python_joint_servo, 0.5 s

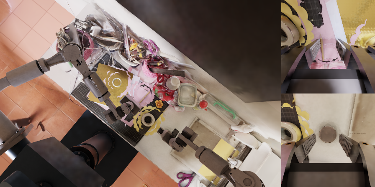R joints 1 63 -25 -103 85 47 90, 322 -267 55, 0 0 -100, 1 -100 0, 60. L joints -4 101 5 -81 -81 70 74, 355 -18 39, 15 1 -99, 5 100 1, 41. Camera 341 -69 1247, 6 5 -100, 63 -77 0
right.servo_j([0.017, 1.104, -0.443, -1.792, 1.480, 0.812, 1.572])
right.gripper.move(0.060)
left.servo_j([-0.077, 1.764, 0.079, -1.406, -1.413, 1.227, 1.284])
left.gripper.move(0.041)

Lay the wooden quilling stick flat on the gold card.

left.servo_j([-0.098, 1.758, 0.051, -1.323, -1.485, 1.222, 1.461])
left.gripper.move(0.044)
